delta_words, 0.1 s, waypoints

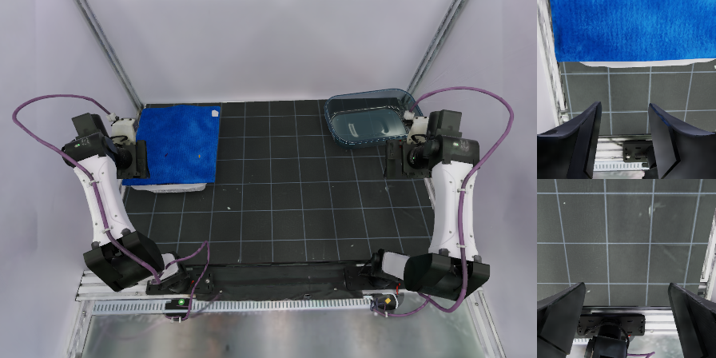R 369 714 425, -1 87 49, 100 -1 2, 86. L -383 719 433, 2 87 50, 100 -3 1, 49. Camera 954, -1 87 50, 100 1 0

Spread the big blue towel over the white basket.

R right 0 tipaway 0 L right 17 up 9 near 30 tipaway 1 ccw 1 tipleft 1 open 1
